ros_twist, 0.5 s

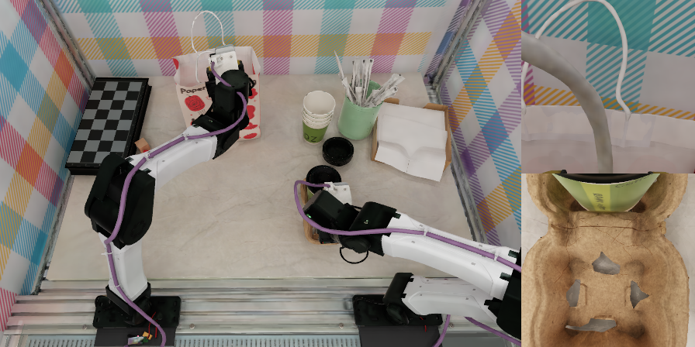R 182 -155 111, 49 5 -87, 7 -100 -1, 13. L 517 95 298, 98 18 -9, 19 -98 8, 31. Camera -171 2 949, 51 1 -86, 0 -100 -1

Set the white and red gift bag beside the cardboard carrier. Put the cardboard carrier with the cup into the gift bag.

right_twist: {linear: {x: 0.003, y: 0.002, z: -0.035}, angular: {x: 0.00, y: 0.00, z: 0.00}}
right_gripper: {position: 0.013}
left_twist: {linear: {x: -0.001, y: 0.000, z: 0.000}, angular: {x: 0.00, y: 0.00, z: 0.00}}
left_gripper: {position: 0.030}
